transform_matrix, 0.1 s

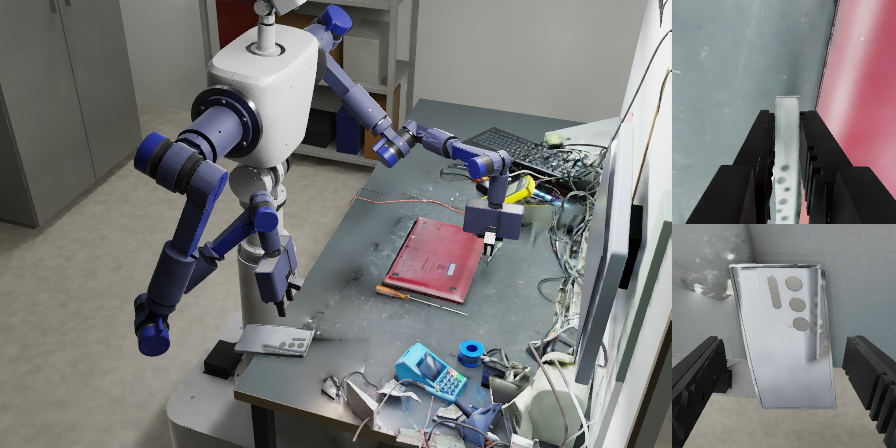R 135 -244 128, 16 1 -99, 11 -99 1, 53. L 542 210 77, 0 0 -100, -100 -8 0, 10. Base. Head 0 58. Camera 716 -1450 1272, -29 77 -56, 94 35 0
right matrix: 0.981 0.108 0.160 0.135 0.108 -0.994 0.008 -0.244 0.160 0.009 -0.987 0.128; gripper: 0.053
left matrix: 0.080 -0.997 0.000 0.542 -0.997 -0.080 0.001 0.210 -0.001 -0.001 -1.000 0.077; gripper: 0.010
base: 0.000 0.000 0.000
head: 0.000 1.017

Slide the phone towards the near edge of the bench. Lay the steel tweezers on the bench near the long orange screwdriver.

right matrix: 0.951 0.203 0.233 0.124 0.219 -0.975 -0.042 -0.246 0.218 0.091 -0.972 0.125; gripper: 0.051
left matrix: 0.074 -0.997 0.003 0.528 -0.997 -0.074 0.002 0.186 -0.002 -0.003 -1.000 0.077; gripper: 0.000
